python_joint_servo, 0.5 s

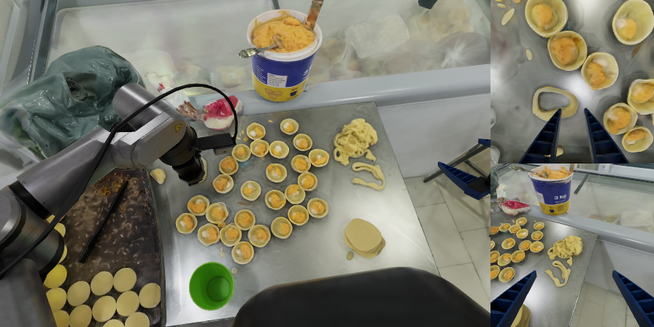R joints 17 -51 -58 -123 89 -79 68, 337 -425 236, 75 27 -60, 35 -94 1, 101. L joints -82 46 -72 -76 -88 -73 -58, 453 108 49, 4 -17 -98, -98 -19 0, 31. Camera 143 28 755, 41 -6 -91, -14 -99 0
right.servo_j([0.291, -0.894, -1.017, -2.143, 1.547, -1.383, 1.192])
right.gripper.move(0.101)
left.servo_j([-1.432, 0.800, -1.259, -1.318, -1.541, -1.277, -1.007])
left.gripper.move(0.031)

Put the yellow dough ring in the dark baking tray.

left.servo_j([-1.422, 0.784, -1.263, -1.298, -1.542, -1.269, -0.990])
left.gripper.move(0.032)
